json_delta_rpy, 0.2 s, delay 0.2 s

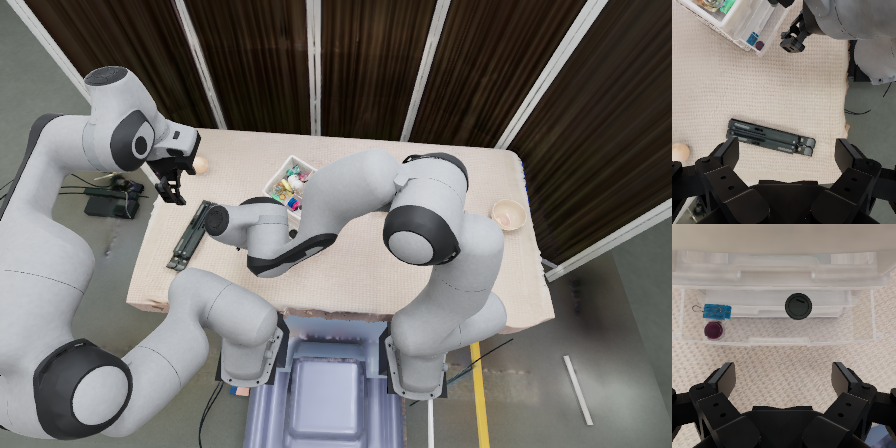R 251 204 137, 28 -20 -94, -54 -84 2, 85. L 281 392 377, -3 -6 -100, -100 0 3, 85. Camera -175 -2 1119, 46 2 -89, 6 -100 1

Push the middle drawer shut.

{"right": {"position": {"x": 1.3, "y": -1.9, "z": -2.4}, "rotation": {"roll": 0.1, "pitch": 0.2, "yaw": -0.1}}}
